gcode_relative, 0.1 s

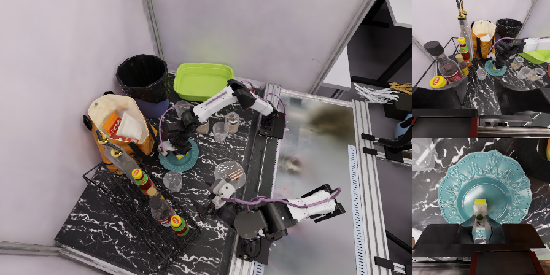R 398 28 28, 23 33 -92, 83 -56 0, 18. L 213 281 343, 91 -41 -9, -41 -91 1, 69. Camera 142 451 972, 15 -49 -86, -96 -28 0

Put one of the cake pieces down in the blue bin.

T1 G91 G1 X0.0 Y0.0 Z0.0 A-0.2 B0.0 C0.0 S10.6
T2 G91 G1 X0.0 Y0.0 Z0.0 A0.0 B0.0 C0.0 S69.8
